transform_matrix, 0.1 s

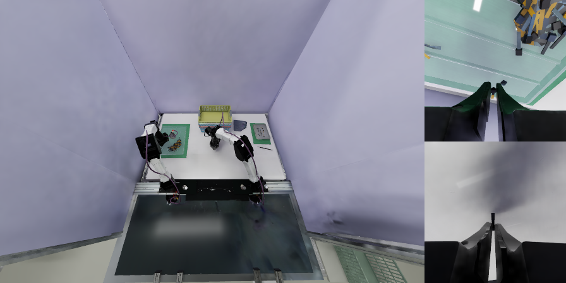R 321 -11 35, 14 -7 -99, -34 -94 2, 6. L 357 450 40, 5 -13 -99, -93 -38 1, 6. Camera -169 17 954, 52 -1 -85, -1 -100 1
right matrix: 0.929 -0.343 0.140 0.321 -0.336 -0.939 -0.073 -0.011 0.157 0.021 -0.987 0.035; gripper: 0.006
left matrix: 0.375 -0.926 0.046 0.357 -0.917 -0.378 -0.125 0.450 0.133 0.005 -0.991 0.040; gripper: 0.006

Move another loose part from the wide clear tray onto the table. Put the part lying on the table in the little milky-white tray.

right matrix: 0.930 -0.341 0.136 0.322 -0.334 -0.940 -0.068 -0.012 0.151 0.017 -0.988 0.037; gripper: 0.001
left gripper: 0.002
